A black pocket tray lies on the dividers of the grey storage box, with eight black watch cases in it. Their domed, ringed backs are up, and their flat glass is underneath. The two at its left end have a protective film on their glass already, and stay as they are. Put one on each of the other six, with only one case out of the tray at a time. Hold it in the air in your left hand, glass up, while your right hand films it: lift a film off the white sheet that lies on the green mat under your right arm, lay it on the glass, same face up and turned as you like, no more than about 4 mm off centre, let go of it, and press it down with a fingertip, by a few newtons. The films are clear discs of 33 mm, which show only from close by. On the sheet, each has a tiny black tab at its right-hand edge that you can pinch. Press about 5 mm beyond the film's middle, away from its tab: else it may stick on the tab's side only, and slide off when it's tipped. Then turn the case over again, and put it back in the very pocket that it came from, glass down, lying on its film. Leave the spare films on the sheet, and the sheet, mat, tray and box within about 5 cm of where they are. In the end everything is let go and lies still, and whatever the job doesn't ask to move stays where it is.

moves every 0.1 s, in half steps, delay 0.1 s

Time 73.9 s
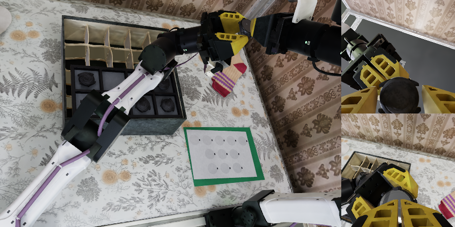C556 R580579353460559570587502548000 L581585351568429484522500597040

R498504498 L497492493
R498508498 L497498495
R501494496 L498498498
R501478496
R510462490496502499500 L499496506495500503490
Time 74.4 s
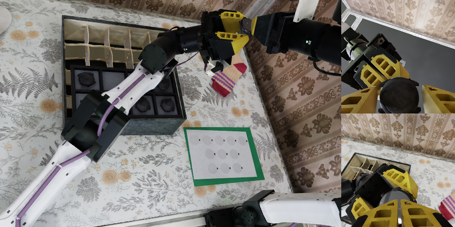C556 R580578353460559570587502548000 L581584351568428484522499597040

R517452485496504499500 L501496516491500506490
R541472467491512496540 L505494536479500512490
R562492455485520493540 L505484544473502515490
R580516449482528490530 L507484567459502520490
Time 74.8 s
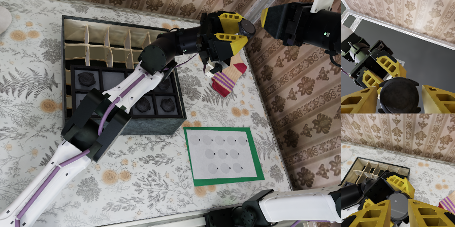C556 R582571351460558571588503547027 L581585351569429485522501597040

R591518443484534491506 L505488585448502524490
R594512437487536493500 L503498596442502527490
R595516435487536493500 L502506600437502528490
R588532446487536493500 L501516598435502528490
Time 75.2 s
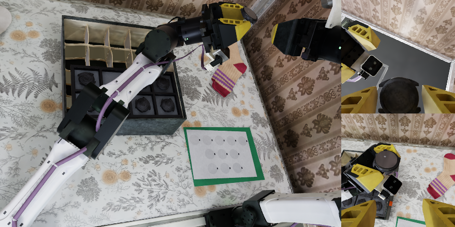C556 R593573344473564572594503533044 L582583360575434497522521595040

R580544457485538493500 L500522594433502527490
R570552465487538493500 L495526589432502525490
R567548473491538496500 L492526582434500524490
R564548476493540496500 L485530576434500522490
